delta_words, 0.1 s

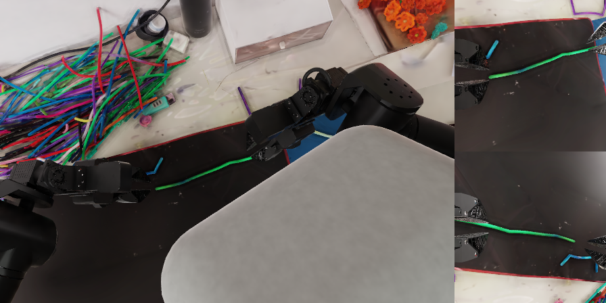R 55 819 133, -43 87 -25, -49 1 87, 13. L -173 823 58, 50 86 1, 1 1 -100, 13. Camera 868, 0 99 16, 100 0 0

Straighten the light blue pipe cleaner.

R left 68 up 7 near 4 ccw 11 tipleft 1 open 16 L left 34 up 3 away 10 cw 16 tipleft 1 open 24
